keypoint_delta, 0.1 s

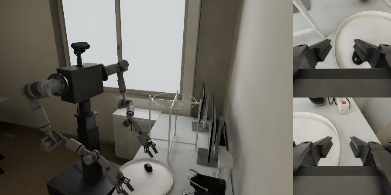R -113 1039 986, 68 65 -34, -44 0 -90, 45. L 63 1005 1352, 53 75 -39, -58 -1 -81, 56. Base. Camera 1103, 0 34 94, 100 0 0

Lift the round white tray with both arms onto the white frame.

R500500500498500496502500504 L503525517533494521504493511
